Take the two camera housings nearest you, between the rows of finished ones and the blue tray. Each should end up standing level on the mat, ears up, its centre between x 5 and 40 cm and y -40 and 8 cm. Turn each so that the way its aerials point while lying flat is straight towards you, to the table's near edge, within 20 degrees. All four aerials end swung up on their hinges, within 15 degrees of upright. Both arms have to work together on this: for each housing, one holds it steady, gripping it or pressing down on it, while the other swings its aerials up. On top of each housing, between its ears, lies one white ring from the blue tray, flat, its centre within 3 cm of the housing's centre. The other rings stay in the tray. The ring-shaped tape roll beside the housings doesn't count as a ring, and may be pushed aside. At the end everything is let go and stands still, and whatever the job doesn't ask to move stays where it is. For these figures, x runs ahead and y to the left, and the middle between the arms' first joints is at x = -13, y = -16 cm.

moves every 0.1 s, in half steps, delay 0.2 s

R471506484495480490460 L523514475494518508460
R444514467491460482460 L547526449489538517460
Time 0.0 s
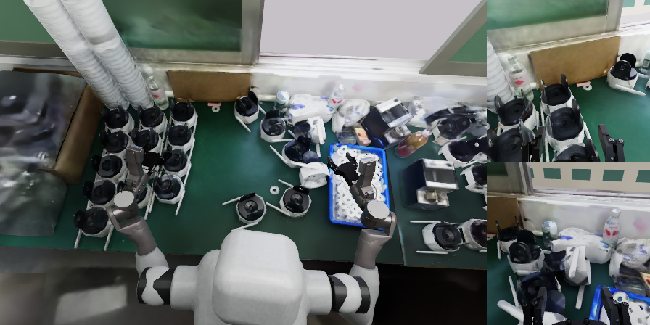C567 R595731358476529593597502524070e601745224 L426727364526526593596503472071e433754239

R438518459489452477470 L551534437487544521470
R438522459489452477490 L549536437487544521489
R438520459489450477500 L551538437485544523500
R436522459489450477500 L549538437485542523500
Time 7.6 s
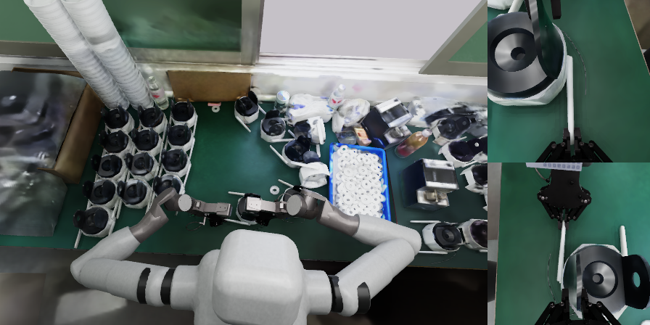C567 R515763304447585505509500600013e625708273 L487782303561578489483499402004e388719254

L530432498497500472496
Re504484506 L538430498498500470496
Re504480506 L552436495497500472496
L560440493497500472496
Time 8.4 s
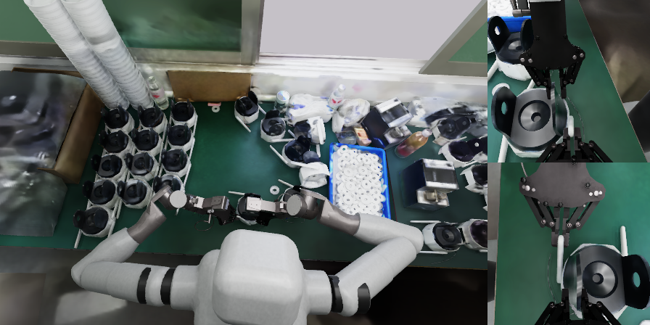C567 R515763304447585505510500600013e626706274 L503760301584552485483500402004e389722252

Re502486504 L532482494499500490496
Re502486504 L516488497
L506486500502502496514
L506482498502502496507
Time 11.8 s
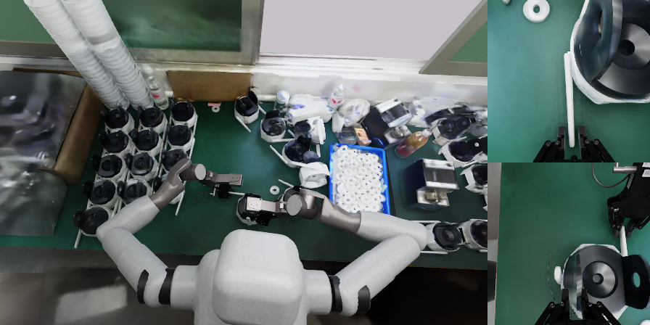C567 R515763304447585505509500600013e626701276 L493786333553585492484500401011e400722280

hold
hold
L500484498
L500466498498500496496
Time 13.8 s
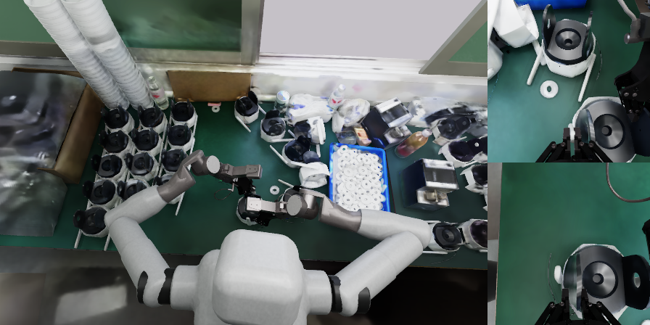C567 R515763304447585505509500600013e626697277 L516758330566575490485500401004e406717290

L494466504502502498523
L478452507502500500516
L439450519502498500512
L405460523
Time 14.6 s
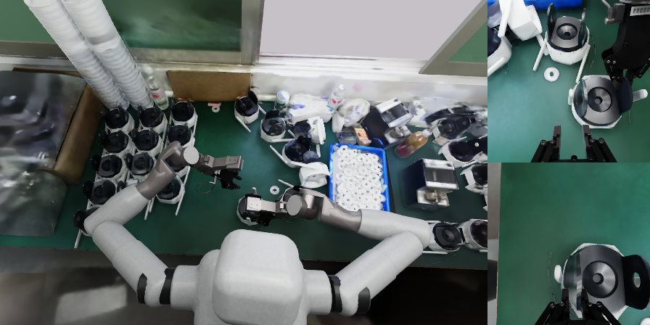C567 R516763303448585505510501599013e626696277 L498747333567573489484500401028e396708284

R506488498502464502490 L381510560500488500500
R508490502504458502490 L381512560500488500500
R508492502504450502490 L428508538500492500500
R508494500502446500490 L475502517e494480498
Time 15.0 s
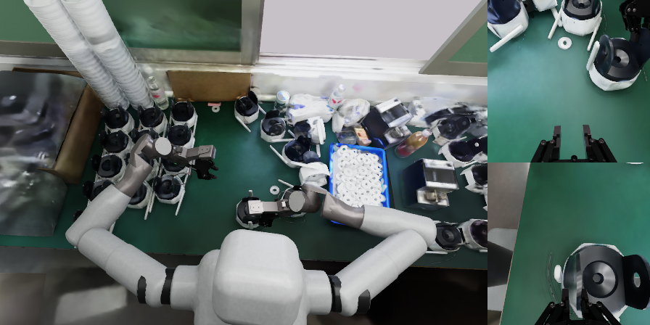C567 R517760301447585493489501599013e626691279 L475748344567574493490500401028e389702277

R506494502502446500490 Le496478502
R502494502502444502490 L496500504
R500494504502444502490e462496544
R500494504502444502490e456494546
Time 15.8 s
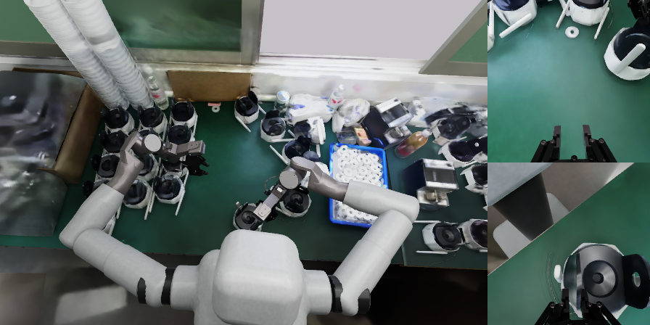C567 R520760300467584457422501562013e613686294 L469748347568574495492500400028e388699276

R486494505502446502490e422456548
R488494505502446500490
R488496503502452500490
R488496503502458500490e419440526
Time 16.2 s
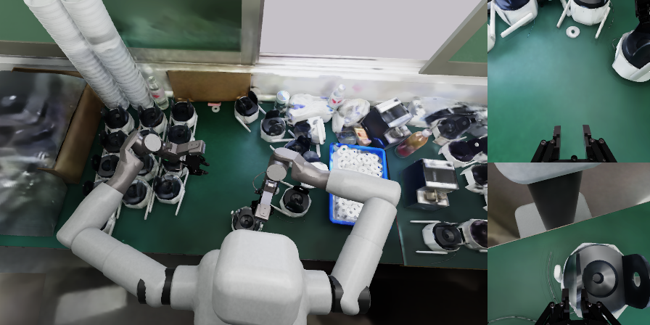C567 R519760300485584448404500528013e600681303 L468749347567574495492500400028e387697277

R492502502502472498490e437450515 Le496480500
R494506504502484498490 Le496478500
R496512500500492500490
R496516498e476480503
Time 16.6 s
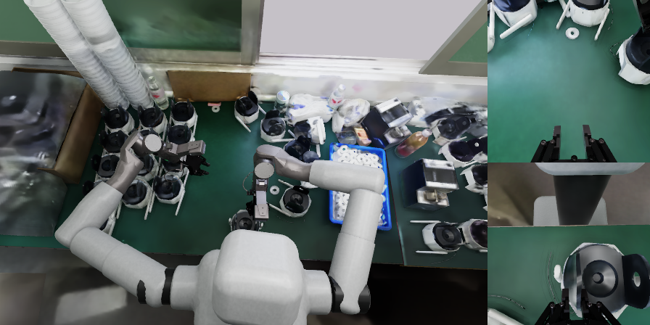C567 R517761300499585447400501504013e587673308 L469749347567574495492500400028e387695277

R498510498e482476501
hold
hold
hold
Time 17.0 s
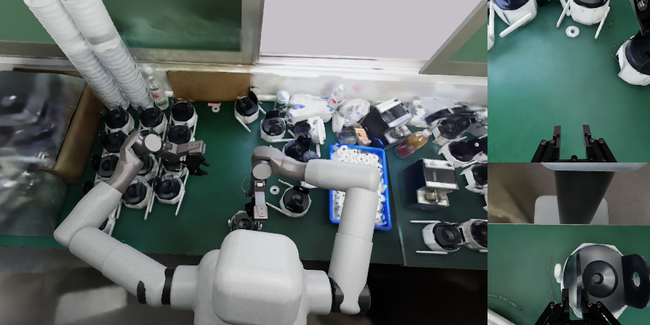C567 R516763300499584446400500502013e583671308 L468749347567574495492500400028e387694277

hold
hold
hold
hold
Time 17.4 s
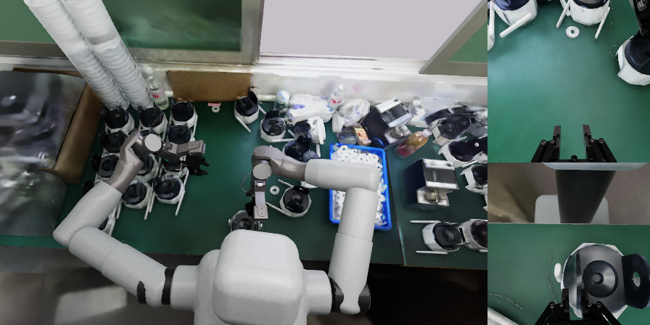C567 R517763300500584446400501502013e583671308 L469749347567574495492500400028e387694277

hold
R498498498500500500514
R500498500500500500507
R499480510500500502505
R499462520e478450493
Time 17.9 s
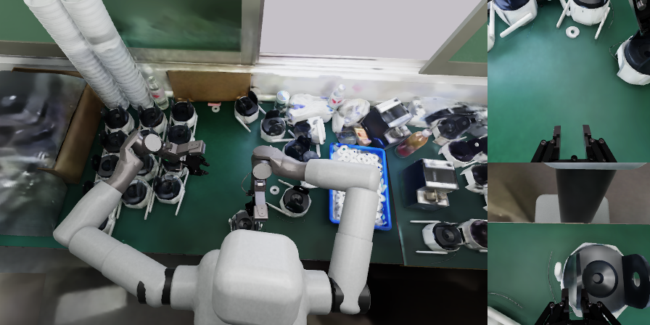C567 R517763301500585447400501501017e583670308 L469749347567574495492500400028e387694277

R504448536500506500509e481434487
R515444547504510496509 Le498484500
R532462540504530498507 Le498482502
R548482530504546500500
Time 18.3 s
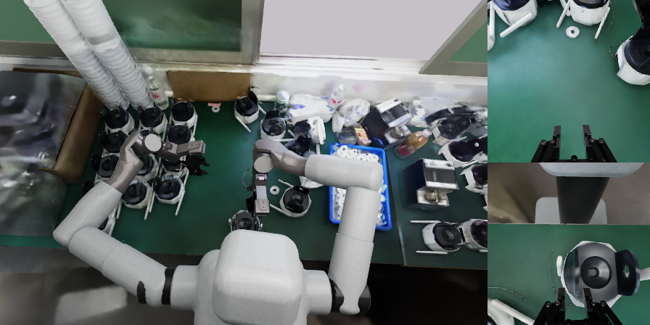C567 R518756304499584446400501503025e582663307 L469749347568574495492500400028e387694277

R561492521502554498500e582468460
R561492519502554498500e582474454
R563490519502554496500 L549508481500510506500
R561490519502554498500 L598512469503520510500
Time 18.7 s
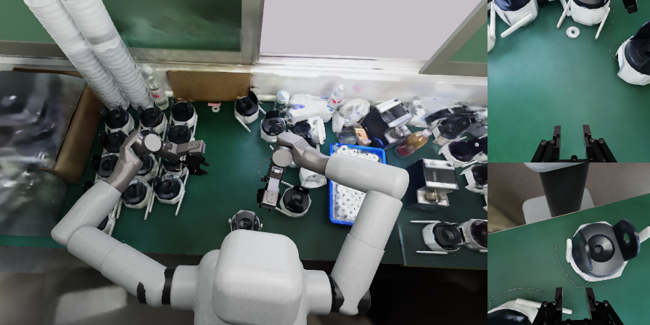C567 R527752310484585450406502533029e594657300 L468748347567574495492500400028e387692278

R559490519502554500500e595514437 L632512455502528508500
R561492519502556500500e598530431 L628512455502528508500
R559492519502556500500 L626514455503528510500
R557490519502554500500 L628514455505528510500
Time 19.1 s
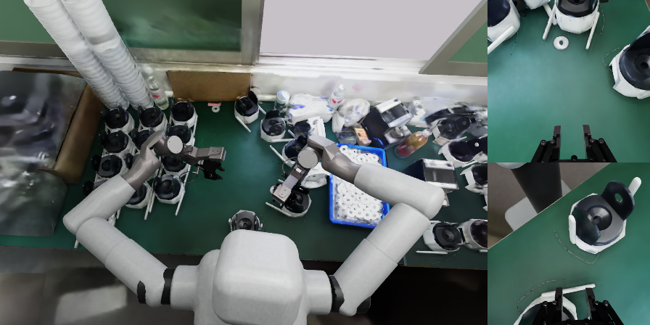C567 R539751314469587461425504567029e610656289 L486751342562578488480501402028e393693286

R559490519502554500500e574542420 L624516455505526510500
R559490519502554500500e574556414 L620516456503526510500
R557490519502554500500 L600528463503522510500
R557492519502554500500 L582538466502518508500
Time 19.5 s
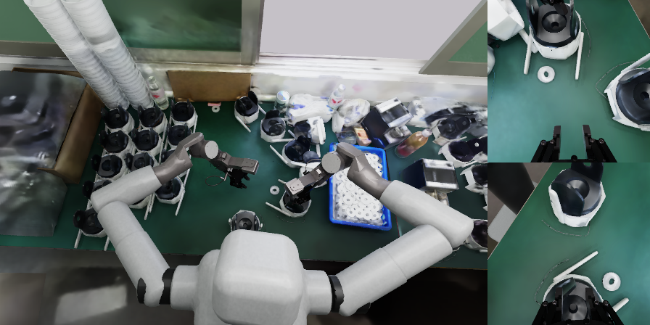C567 R552750318459588476456504590029e626662274 L511754334554582479463501407028e407695300

R557490521504554500500e542556418 L551558471500510506500
R559490521504554498500e536562418 L531570472500506504500
R557490517502554500500 L515580473e516524501
R559492519502554500500 L510582469
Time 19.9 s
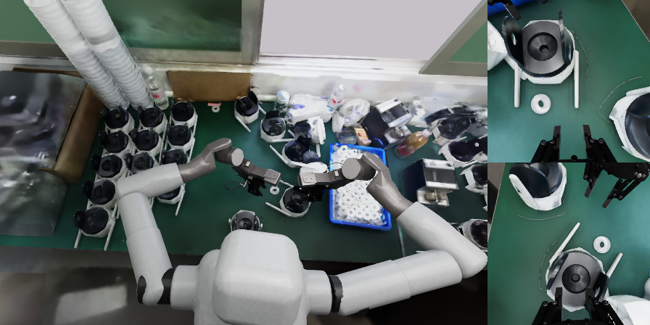C567 R564748322455589495494503600029e635672258 L525762328548584476454501411028e420698307

R553494521504550500500 L501554480
R545498522504544500500 L497522490
R515514517502526500500
R487528517502512500500
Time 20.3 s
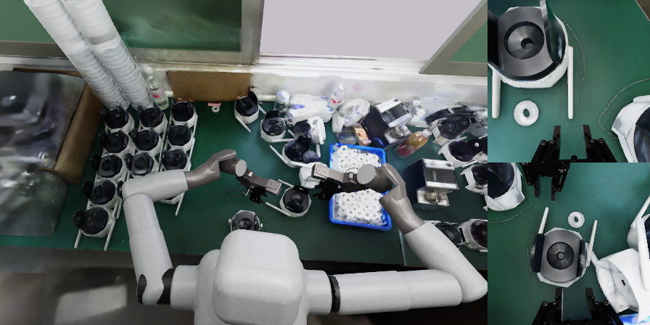C567 R576748326457590512530501595029e638680247 L527774324547585475453500412028e422702307

R484524505
R494512496
hold
hold
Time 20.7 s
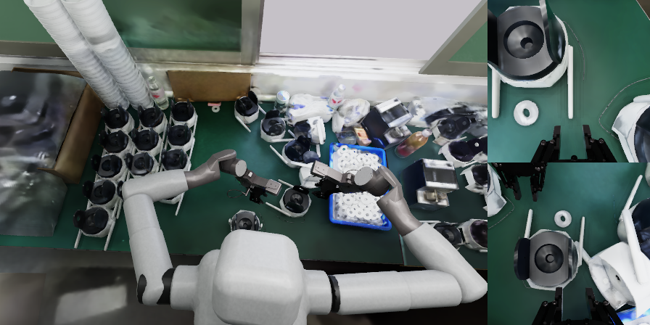C567 R575751329459590517538500592029e638680247 L527774324547585475453500412028e422702307

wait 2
R486522507 L516520491
R475546511 L529540484500502500500
R474556507 L529550478
R480552505 L523546483
R488536503 L515534489
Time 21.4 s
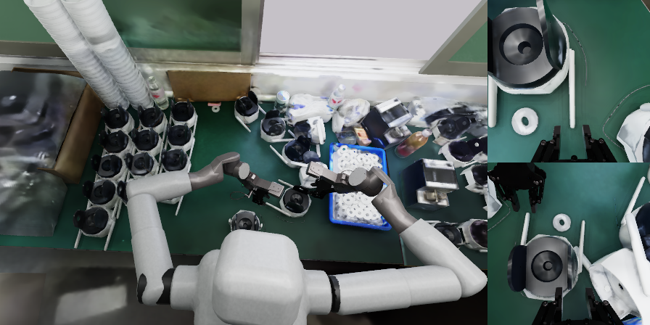C567 R572756331459589518538499592029e638679250 L531779322547585475452501412028e425704308

R492526500e499512514 L510524491
R496512502e500514506 L504512496
R500506502 L502506496
R504502502500500500471 L500502498500500500471
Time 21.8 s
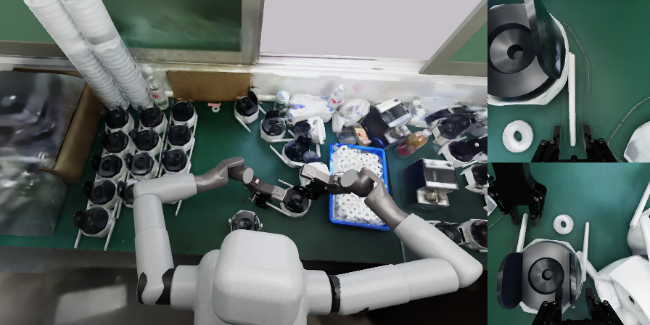C567 R569763331459590517538500593029e637679255 L534784321547585475452500412028e428708308

R504500502500498500471 L500502498500500500471
R504500502500500500483 L498502500500500500483
R502500502500500500490
R502500502500500500490
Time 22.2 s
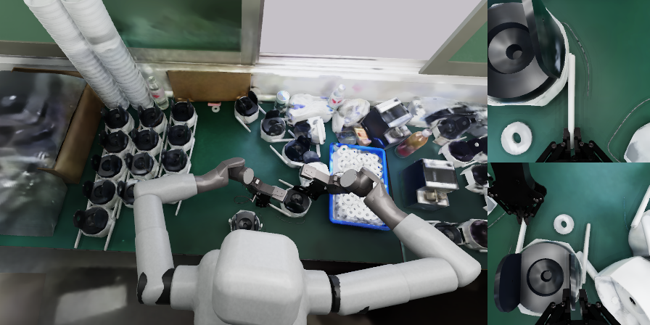C567 R569763331459590516537500593011e637680255 L534785320547585475452500412004e428708308

R502500502500500500490
L500484500498500498496
R500502500 L500466500
L506448500498500494496
L514436499498500492496e490494499
L524430493497500490496
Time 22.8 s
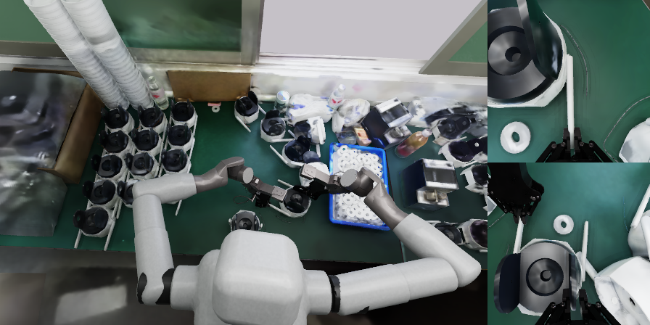C567 R569763331458589516537500593011e637680255 L533782320547584473452499412005e428707308

L531428488497500490496
L541428482497500490496
L551428477497502488496
L559438473497502488496
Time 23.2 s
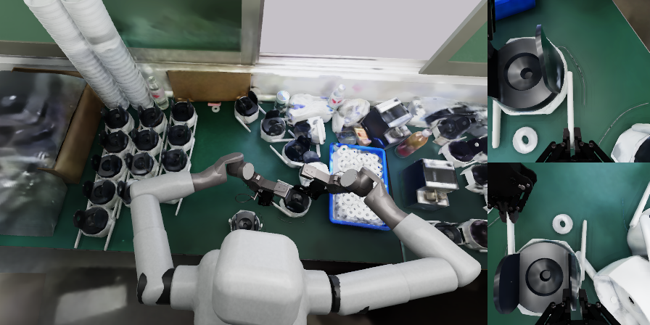C567 R569763332459590517538500593011e637680255 L537770318551581472453499412005e427706308

L563446471497502488496
L561458471497502490496
L557468473497502490496
L549476475497500490496e530520500
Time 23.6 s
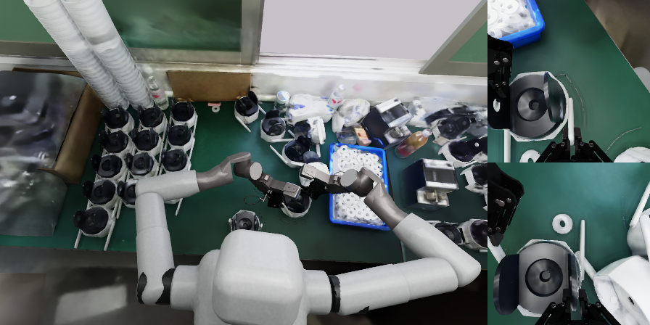C567 R569763332459590517538500593011e637680255 L546761313555578469452499412005e431706309

L543482480498500492495e528522499
L529486484
L518488491
L508486494500502498514
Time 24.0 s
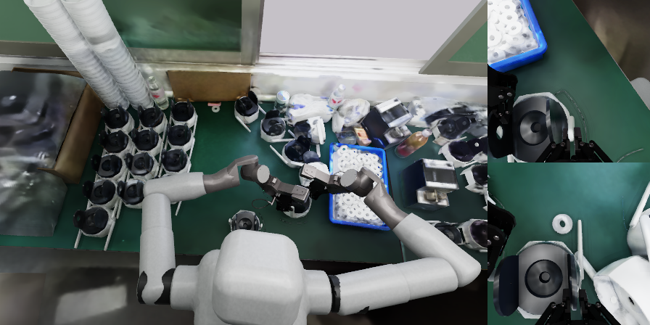C567 R569763332459590517538500593011e637680255 L554758309558575468453500412005e436709310

L506484494500502498506
L496466500
L484456507498502496500
L458472538495500490500
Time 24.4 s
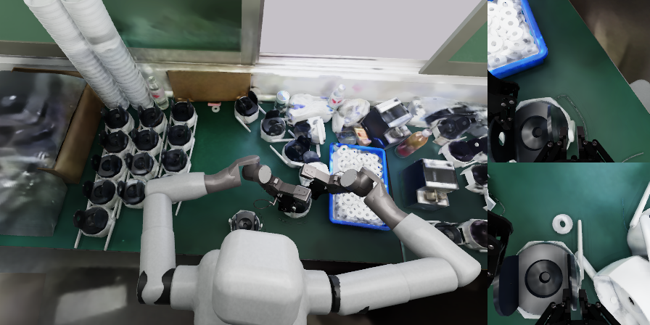C567 R569763332459590517538500593011e637680255 L555756309559574468452500412012e436708310

L435496564493500486500
R500490498 L434522576494494492518
R500480498 L448532569496492496518
R498480500502488500490 L471542558500492504512
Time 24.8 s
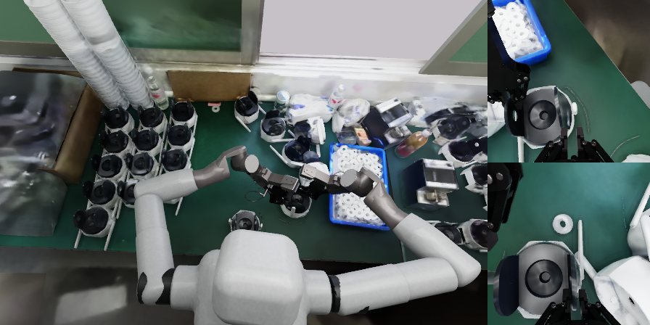C567 R569763331459590516537500593011e637680255 L546753317563570465451500413013e429707308

R494482506504478500490 L483552555503490510500
R496490508504478500490 L495552548505490510500
R496496508504480500490 L497554550505490512500
R498504508504488500490 L497554548505490512500
